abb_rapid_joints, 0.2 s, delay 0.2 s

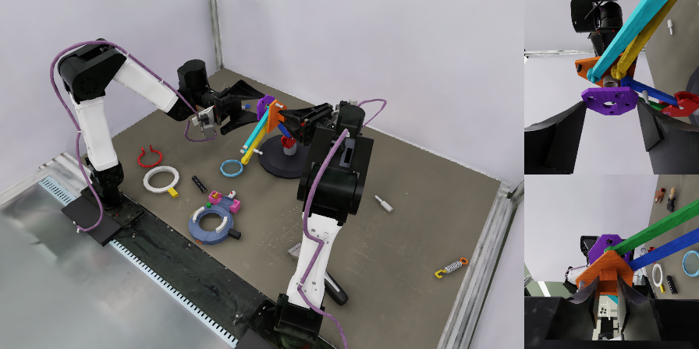R joints 18 109 60 50 -58 89, 379 -12 228, 25 97 0, 1 0 -100, 21. L joints -13 97 44 54 72 90, 365 64 228, 9 -100 0, 1 0 -100, 68. Camera -230 -399 776, 54 42 -73, 60 -80 -1
T_ROB_R: MoveAbsJ [18.0,109.5,60.2,49.9,-57.6,88.8], vmax, fine, tool0;
T_ROB_R: g_MoveTo 21.2;
T_ROB_L: MoveAbsJ [-13.2,97.4,43.9,54.4,71.7,90.0], vmax, fine, tool0;
T_ROB_L: g_MoveTo 68.3;

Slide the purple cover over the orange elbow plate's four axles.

T_ROB_R: g_MoveTo 0.6;
T_ROB_L: MoveAbsJ [-14.2,96.3,44.0,50.9,70.8,91.6], vmax, fine, tool0;
T_ROB_L: g_MoveTo 27.2;
